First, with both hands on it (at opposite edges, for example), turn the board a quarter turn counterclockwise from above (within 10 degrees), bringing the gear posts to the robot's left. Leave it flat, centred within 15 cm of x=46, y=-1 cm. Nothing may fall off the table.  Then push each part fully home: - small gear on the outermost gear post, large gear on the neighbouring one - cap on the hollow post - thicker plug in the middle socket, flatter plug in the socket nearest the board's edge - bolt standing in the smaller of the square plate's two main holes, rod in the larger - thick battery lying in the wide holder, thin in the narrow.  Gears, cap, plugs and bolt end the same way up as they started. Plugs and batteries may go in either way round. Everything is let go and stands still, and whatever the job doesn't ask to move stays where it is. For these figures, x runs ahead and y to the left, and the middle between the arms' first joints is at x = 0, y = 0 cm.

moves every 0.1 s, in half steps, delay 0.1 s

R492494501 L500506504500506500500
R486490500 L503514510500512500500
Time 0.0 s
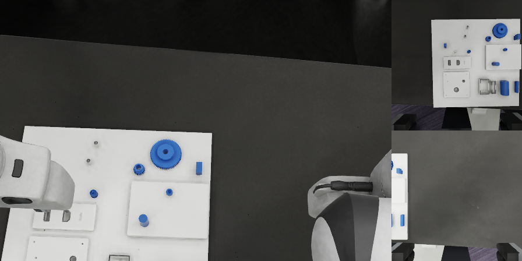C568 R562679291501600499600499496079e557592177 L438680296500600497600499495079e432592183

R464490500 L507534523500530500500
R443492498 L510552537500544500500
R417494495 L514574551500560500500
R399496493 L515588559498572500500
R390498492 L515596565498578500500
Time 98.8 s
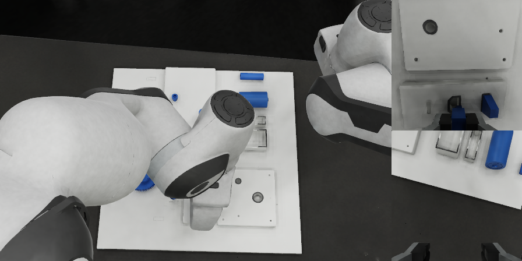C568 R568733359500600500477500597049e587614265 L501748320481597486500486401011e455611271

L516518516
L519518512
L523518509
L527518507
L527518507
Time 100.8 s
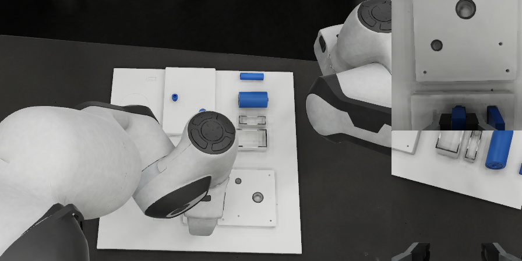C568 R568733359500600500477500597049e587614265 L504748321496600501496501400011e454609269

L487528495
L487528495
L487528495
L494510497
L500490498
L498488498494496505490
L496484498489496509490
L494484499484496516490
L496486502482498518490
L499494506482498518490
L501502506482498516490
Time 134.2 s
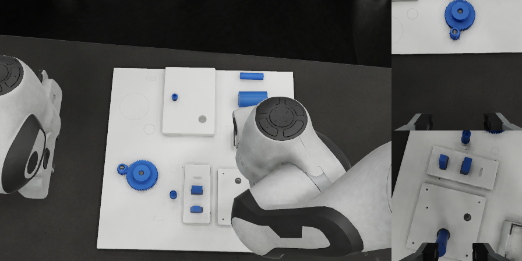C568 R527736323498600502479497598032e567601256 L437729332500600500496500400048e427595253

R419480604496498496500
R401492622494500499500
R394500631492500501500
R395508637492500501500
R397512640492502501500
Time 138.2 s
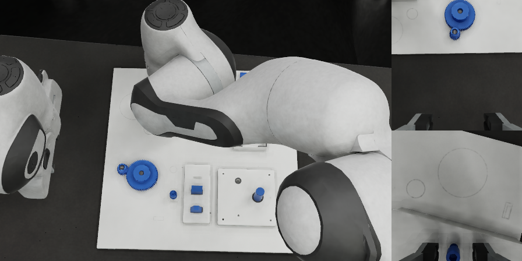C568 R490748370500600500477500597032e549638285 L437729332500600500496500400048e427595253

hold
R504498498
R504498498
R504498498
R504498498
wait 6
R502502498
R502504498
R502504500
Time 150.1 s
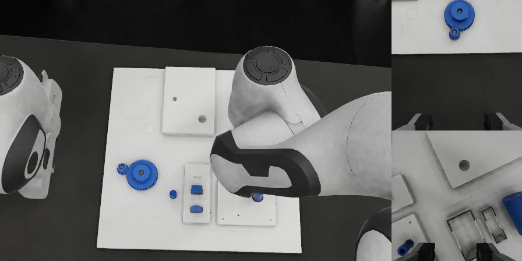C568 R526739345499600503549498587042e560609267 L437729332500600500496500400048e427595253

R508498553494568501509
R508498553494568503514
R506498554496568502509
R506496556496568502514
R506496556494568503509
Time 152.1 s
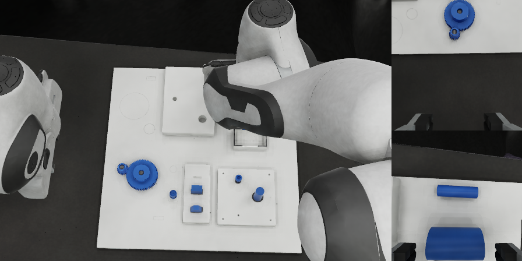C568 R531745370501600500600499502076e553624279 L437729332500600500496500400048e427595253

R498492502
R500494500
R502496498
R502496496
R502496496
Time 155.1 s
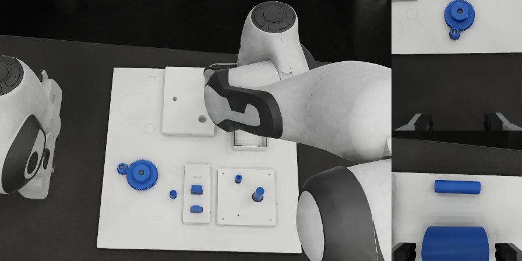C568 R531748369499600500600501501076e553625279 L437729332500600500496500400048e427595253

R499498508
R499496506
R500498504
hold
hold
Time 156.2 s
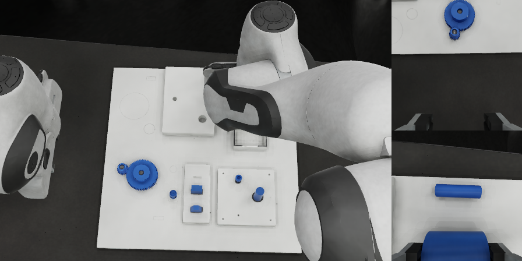C568 R531748370499600501600501501058e552625279 L437729332500600500496500400048e427595253

R502498500500500500491
R502498500500500500491
R502490500
R502482500
R501458494
R500436486500500498490
R497422458499502492490
R494416428499504488490
R490434390500506482490
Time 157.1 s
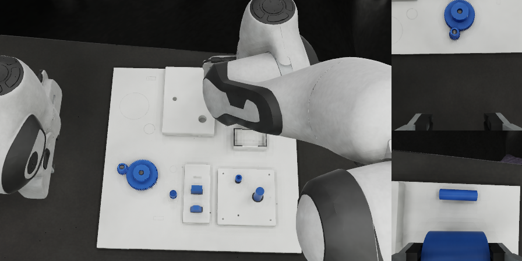C568 R531742370501600501600499501058e552622277 L437729332500600500496500400048e427595253

R487452365500506478490
R491472370500506480490
R493486388500506486490
R501506423503506492490
R507524453504504498490
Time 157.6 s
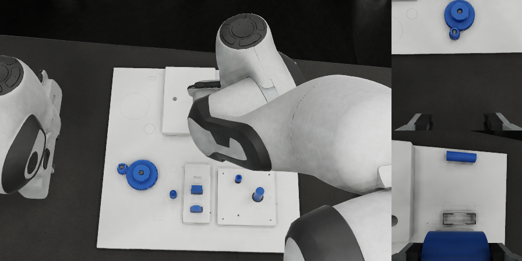C568 R527737354513599499599487499058e547611268 L437729332500600500496500400048e427595253

R509528471
R508530481
R505522487
R501514490
R499508492
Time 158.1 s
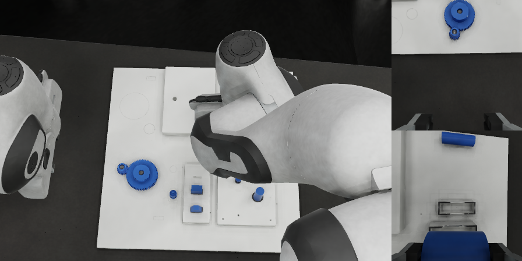C568 R529741350514599499599486499058e546611268 L437729332500600500496500400048e427595253

R497504492
R497504492
R497504492
R499504490
R499502492
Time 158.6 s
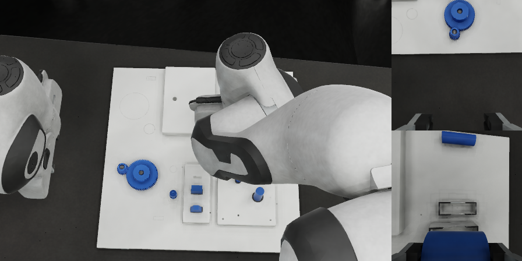C568 R528741350513599500599487498058e546611268 L437729332500600500496500400048e427595253

R501500494
R502496498
R502496500
R500494500
R500494500
R500494498
R500496498
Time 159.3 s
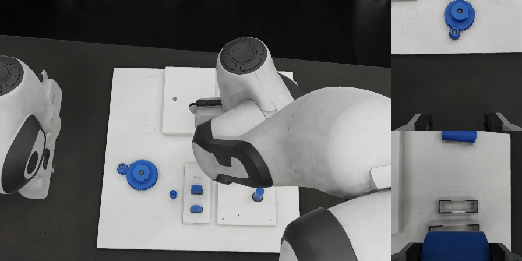C568 R528742349513599501599487498058e546611268 L437729332500600500496500400048e427595253

hold
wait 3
R502508498
R502516498
R502520500
R500526502
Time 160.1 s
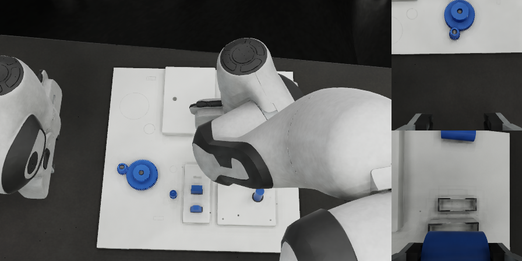C568 R529742349513599500599487498057e546611267 L437729332500600500496500400048e427595253

R497526506
R495526509
R491524509
R489520509
R487516511
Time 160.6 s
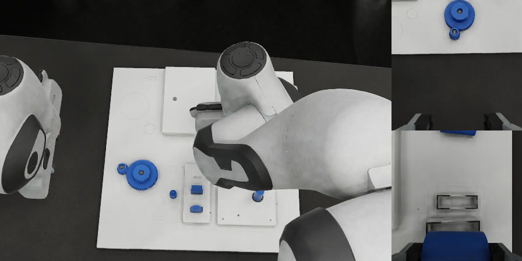C568 R529743348513599500599487498057e546611268 L437729332500600500496500400048e427595253

R487514511
R491514513503500506490
R493516513501500512490
R497518512502500518490
R499518510500500522490
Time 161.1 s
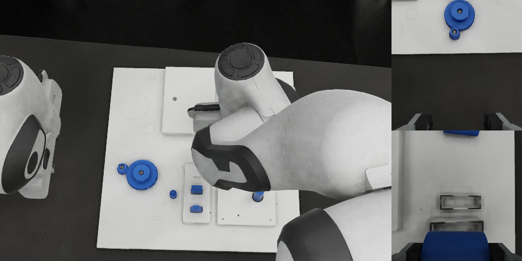C568 R528743348513599501599487497057e546611268 L437729332500600500496500400048e427595253

R499520508499498524490
R499518508499498524490
R497524508500498520490
R497528508500498514490
R495528507499498512490
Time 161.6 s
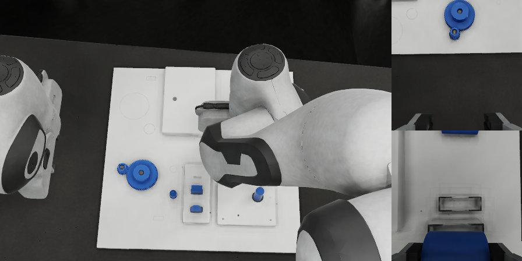C568 R529745348504600502600496496057e550612269 L437729332500600500496500400048e427595253

R491528507499498510490
R491526507499498510490
R493524507499498508490
R493522507497498508490
R493520507497498508490
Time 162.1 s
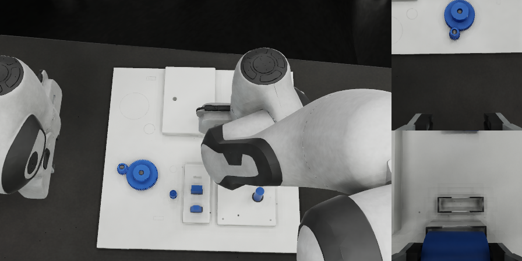C568 R529746348503600502600497496057e550613270 L437729332500600500496500400048e427595253

R495520507497498508490
R493520507497498508490
R493520507497498508490
R495520507497498506490
R497516506
R494510505
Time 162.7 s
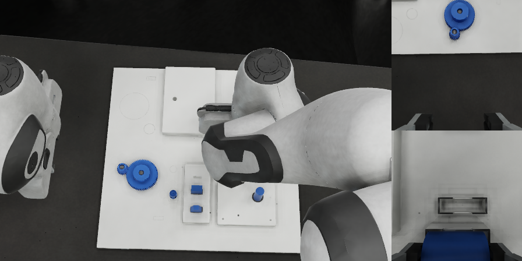C568 R528748349500600501600500497057e551614271 L437729332500600500496500400048e427595253

R494504505
R498500502500500500518
R500494500500500500518
R500486500500500500515
R502474502
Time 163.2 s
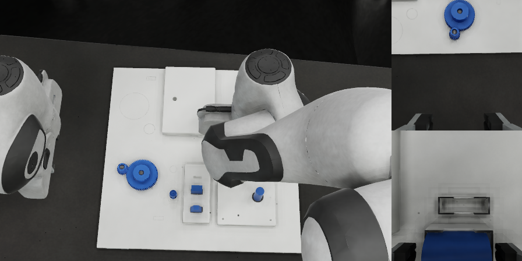C568 R528749348499600501600501497076e551614271 L437729332500600500496500400048e427595253

R504454504
R502436502
R504434514
R509438525
R513452561
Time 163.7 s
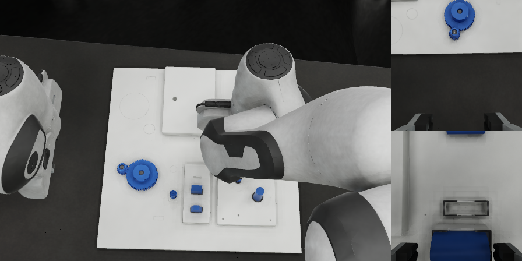C568 R527745350498600502600502497073e552613271 L437729332500600500496500400048e427595253

R516466593
R519476631
R520490657
R518500657496500498495
R515506649496500498495
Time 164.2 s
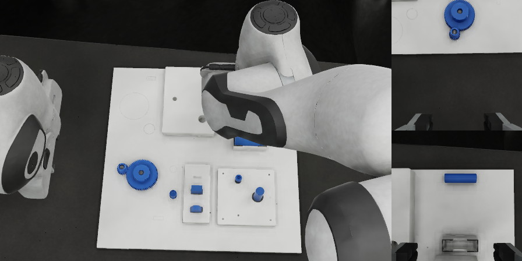C568 R530739367499600502600501497072e553618274 L437729332500600500496500400048e427595253

R511520614
R505530584498500498506
R504540552
R502542532
R502534520
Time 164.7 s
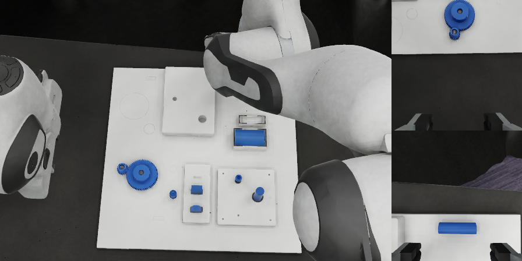C568 R531745382498600500600502497066e553632283 L437729332500600500496500400048e427595253

R502524516
R502508516
R502494516
R502486516504500496500
R502484514504500496500
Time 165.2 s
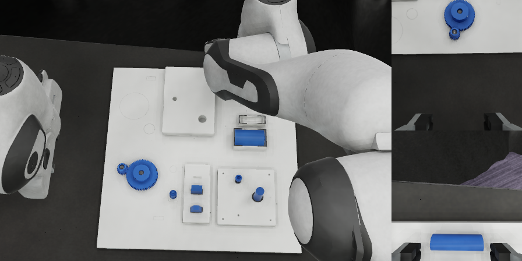C568 R531751383497600499600503497066e553637285 L437729332500600500496500400048e427595253

R502484514504498496500
R501484512504498496500
R501486510
R503490506
R502494502
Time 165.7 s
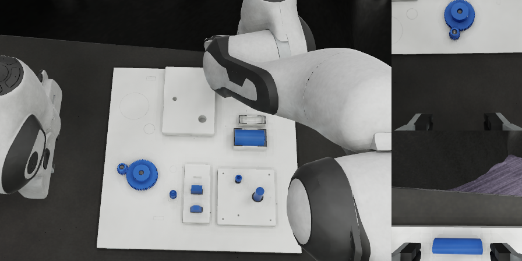C568 R531750385498600500600502497066e553637285 L437729332500600500496500400048e427595253

R502496498
R504498496
R504498496
R504498496
R502496496
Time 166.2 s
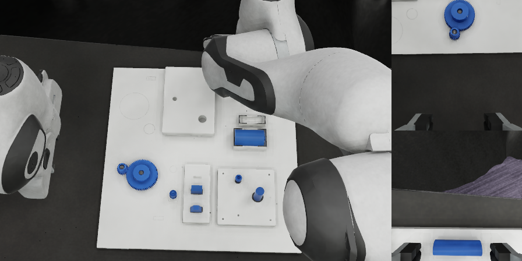C568 R531749385499600501600501498066e552637285 L437729332500600500496500400048e427595253

R502496496
R502496496
R502496496
R500498496
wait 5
R500504498
R500508498
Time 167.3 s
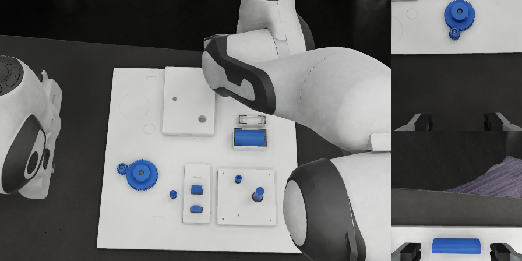C568 R531749385499600500600501498066e552637285 L437729332500600500496500400048e427595253

R500512498
R500514500
R500512502
R500510504
R501508506
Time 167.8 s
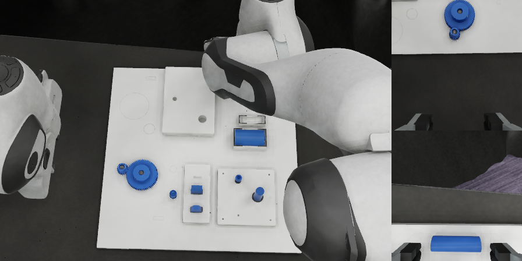C568 R531750384500600499600500498066e552637285 L437729332500600500496500400048e427595253

R501508506
R501508506
R501508506
R501508506
R501508506
R501508506
R501508506
R500506504
R500502504
R500500504
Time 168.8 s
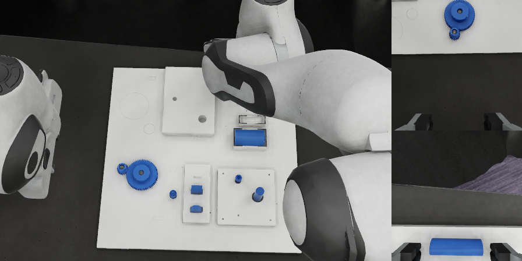C568 R531751384499600500600501498066e552637285 L437729332500600500496500400048e427595253

R500498504
R500498504
R498498504
R498498502
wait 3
R498500500500502500473
R498500500500502500473
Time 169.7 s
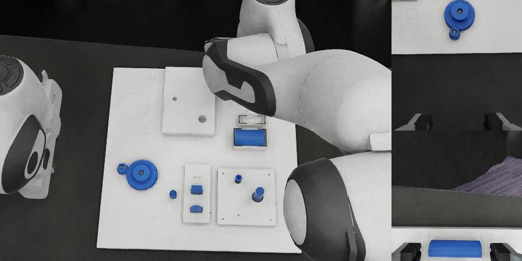C568 R532751385499600501600501498061e552637285 L437729332500600500496500400048e427595253

R498500500498502500485
R498500500498500500492
R498500500498500500492
R498500498498500500492
R498492498
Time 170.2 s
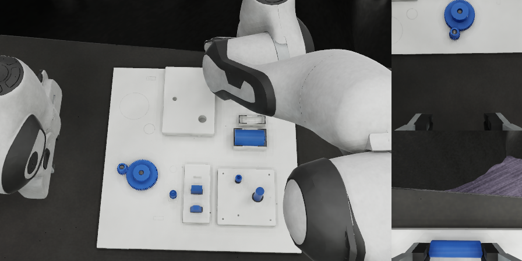C568 R532751385499600501600501497048e552637285 L437729332500600500496500400048e427595253

R500484498
R499462490500500498490
R500442482
R500430448499500490490
R500426413498500486490
R500442371498498478490
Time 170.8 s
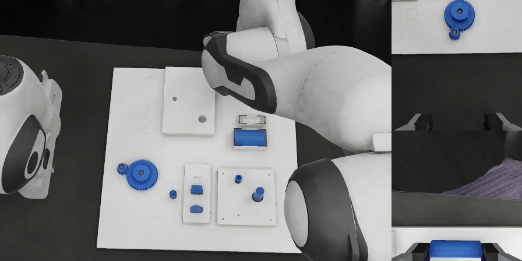C568 R531746385500600502600500497048e551634284 L437729332500600500496500400048e427595253

R502456341497498474490
R505474348499500476490
R509484364502500482490
R513500404503500488490
R517516436503500494490
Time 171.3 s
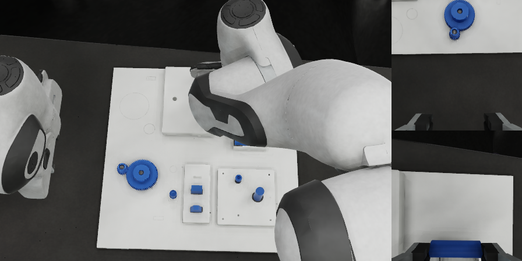C568 R529742366513599499599487498048e547621276 L437729332500600500496500400048e427595253

R520522460
R517522474
R514514480
R508508485
R507504487
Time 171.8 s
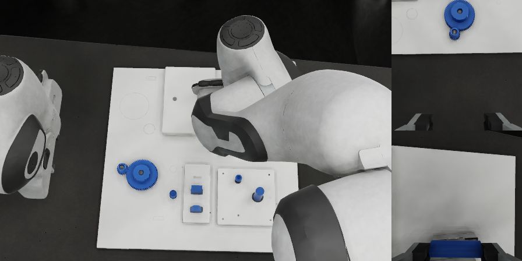C568 R530746361515599499599485498048e546619275 L437729332500600500496500400048e427595253

R507500489
R507500489
R507500487
R505496489
R503494490
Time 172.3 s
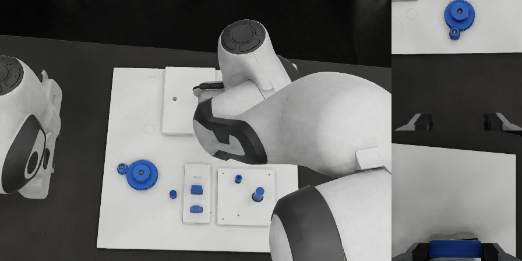C568 R530747360515599501599485498048e545619275 L437729332500600500496500400048e427595253

R503494492
R502494496
R500492500
R498494502
R498496502
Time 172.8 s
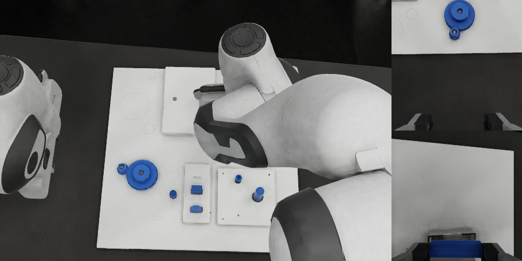C568 R531747359515599501599485498048e545618274 L437729332500600500496500400048e427595253

hold
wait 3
R500510500
R500518500
R500524500
R500528504
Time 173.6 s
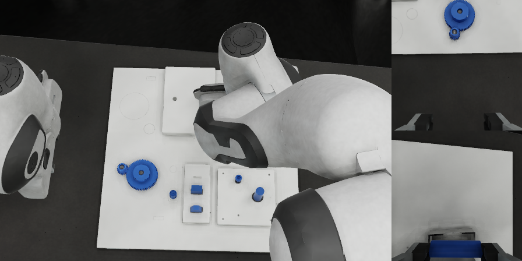C568 R531746359515599501599485498048e545618274 L437729332500600500496500400048e427595253

R499526506
R497524508
R497522508
R495520509
R491520507
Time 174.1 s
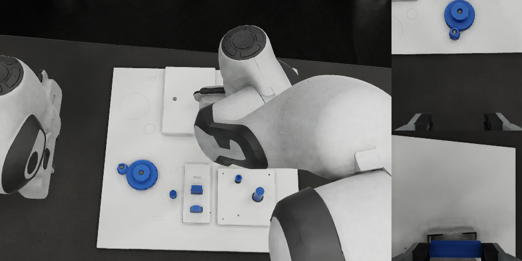C568 R531748358515599501599485498048e545619274 L437729332500600500496500400048e427595253

R489520507
R487520508
R489520507501500508490
R491522507500500514490
R495522507500500520490
R497520506499500526490
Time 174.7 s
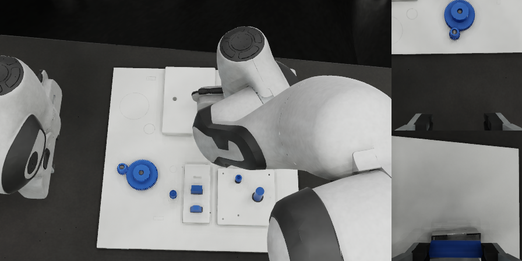C568 R530748359514599501599486497048e545619274 L437729332500600500496500400048e427595253

R497518506499500528490
R499518506499498528490
R497516506498498522490
R496514504500498516490
R494512505499498510490
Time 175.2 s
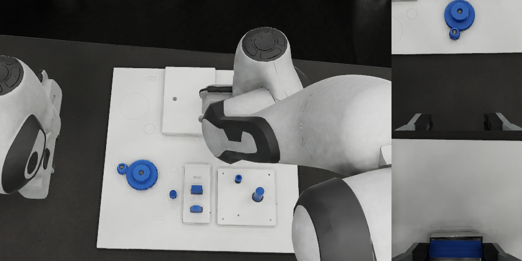C568 R531749359503600501600497496048e551619275 L437729332500600500496500400048e427595253

R492510505499498508490
R492510505499498508490
R494510505499498508490
R496510504499498508490
R496510504
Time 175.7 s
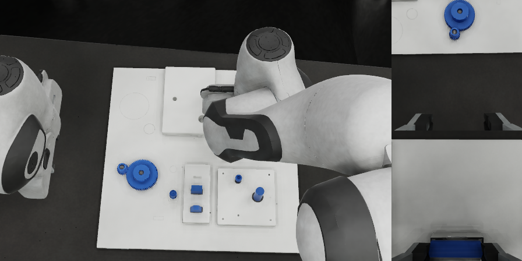C568 R530749359501600501600500497048e552619275 L437729332500600500496500400048e427595253

R496508504
R496506504
R496504504
R496500504
R496500504
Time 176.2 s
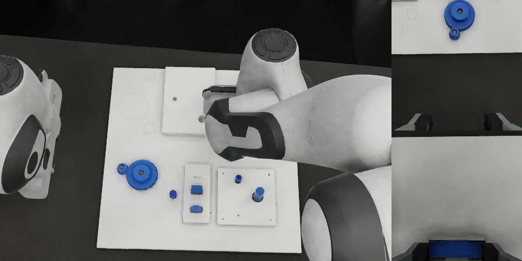C568 R530750359498600501600502497048e553620276 L437729332500600500496500400048e427595253

R498498502500500498517
R500494500500500498517
R500482500500500498515
R500500500500500500500
R500500500
hold
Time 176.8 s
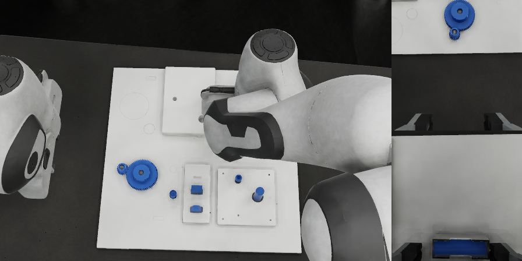C568 R529751358498600501600502497064e553620276 L437729332500600500496500400048e427595253

hold
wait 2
R498484500500500500514
R498470500500500500514
R495430491500500500509
R498392480
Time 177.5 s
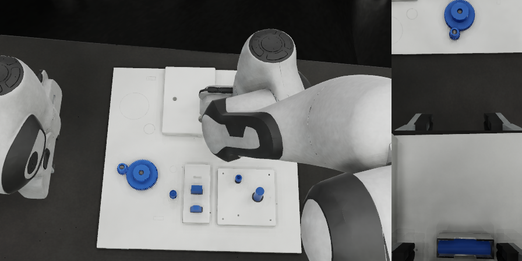C568 R528750359497600501600503497078e553619275 L437729332500600500496500400048e427595253

R488356445
R480332410497500494500
R469348365495500492500
R461372335495502491500
R463416329495504491500
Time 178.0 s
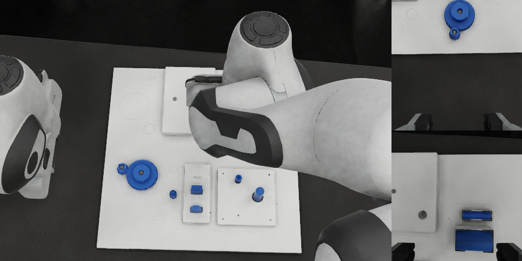C568 R521729352495600502600505499078e552607264 L437729332500600500496500400048e427595253

R465450335497504490500
R481472367497506490500
R493482400499506492500
R505486439501508494500
R512486464504508496500
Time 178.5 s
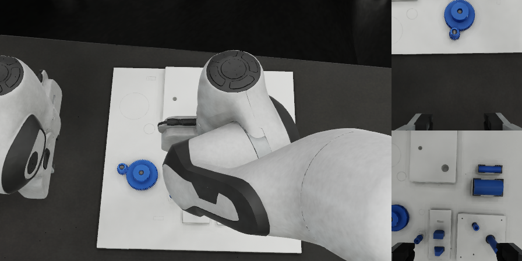C568 R512723330498600499600502501078e549596249 L437729332500600500496500400048e427595253

R516488480504508498500
R514488484504506498500
R515488486502506496500
R515488486502506496500
R515488486502506496500
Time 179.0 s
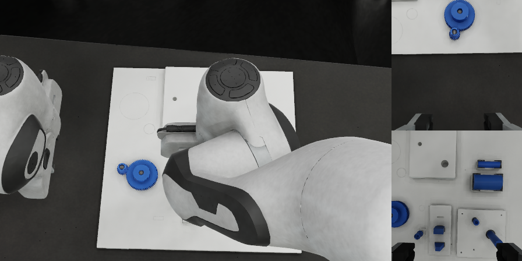C568 R512722328499600499600501499078e549595247 L437729332500600500496500400048e427595253

R511490491
R507494493
R502498498
hold
hold
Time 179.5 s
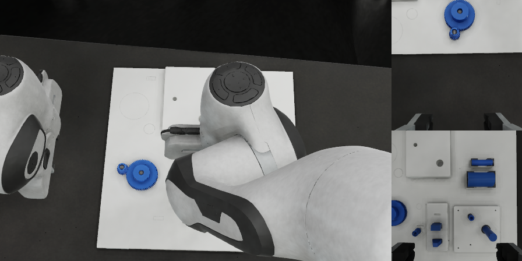C568 R514720326500600500600500497078e549594244 L437729332500600500496500400048e427595253

R500504502
R500504502
R500504502
R498504502
R498504502
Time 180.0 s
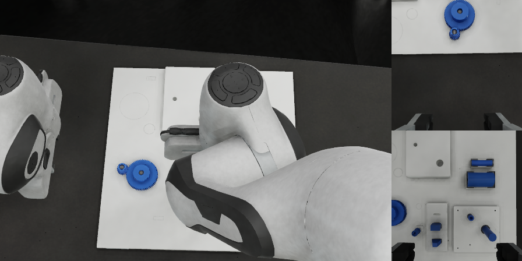C568 R514721326500600501600500497078e549594244 L437729332500600500496500400048e427595253

R498504502
R498504502
R498504502
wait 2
R498498504
R498498504
R498498504
hold
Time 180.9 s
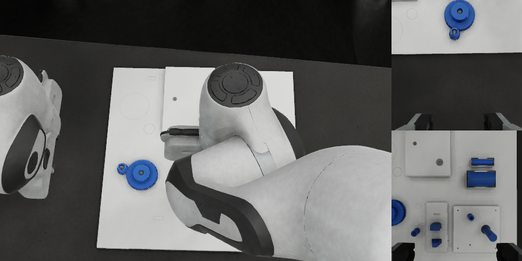C568 R514721326500600500600500497078e549594245 L437729332500600500496500400048e427595253

hold
hold
hold
hold
hold
